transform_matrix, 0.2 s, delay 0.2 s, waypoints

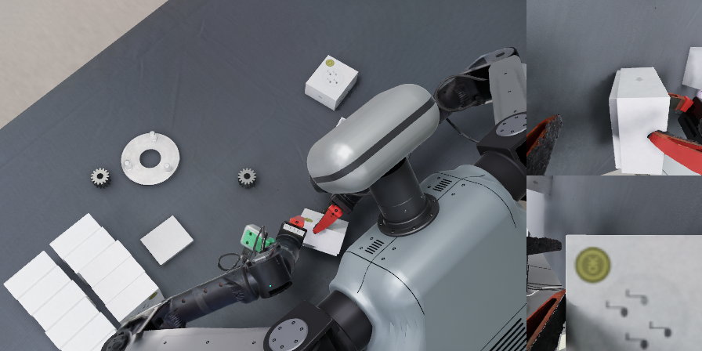R 223 -36 61, 6 81 -58, 31 -57 -76, 88. L 219 51 109, 29 -53 -79, 32 -73 61, 91. Camera -81 399 1390, 32 -28 -90, -66 -75 0
right matrix: 0.950 0.308 0.057 0.223 0.135 -0.568 0.812 -0.036 0.283 -0.763 -0.581 0.061; gripper: 0.088
left matrix: 0.901 0.322 0.291 0.219 0.432 -0.728 -0.533 0.051 0.041 0.606 -0.795 0.109; gripper: 0.091

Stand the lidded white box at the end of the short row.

right matrix: 0.950 0.308 0.057 0.223 0.135 -0.567 0.813 -0.036 0.283 -0.764 -0.580 0.061; gripper: 0.046
left matrix: 0.881 0.361 0.305 0.216 0.473 -0.681 -0.560 0.036 0.005 0.638 -0.770 0.115; gripper: 0.092
